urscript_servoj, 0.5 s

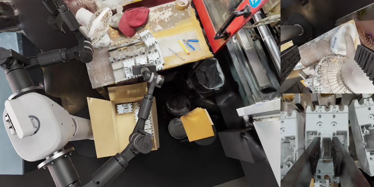R joints -9 102 18 -34 83 65 -27, 652 95 113, 20 48 -85, 92 -39 0, 18. L joints -2 107 -119 -99 110 151 -44, 341 501 292, -1 -2 -100, 65 76 -2, 80. Camera 413 -279 1342, 10 17 -98, 86 -51 0
servoj([-0.1485, 1.7769, 0.3105, -0.5855, 1.4437, 1.1406, -0.4645]) # right
rq_move(198) # right
servoj([-0.0372, 1.8651, -2.0756, -1.7200, 1.9257, 2.6318, -0.7693]) # left
rq_move(0) # left

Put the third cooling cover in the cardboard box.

servoj([-0.0660, 1.6833, 0.3703, -0.6654, 1.5529, 1.2953, -0.6100]) # right
rq_move(255) # right
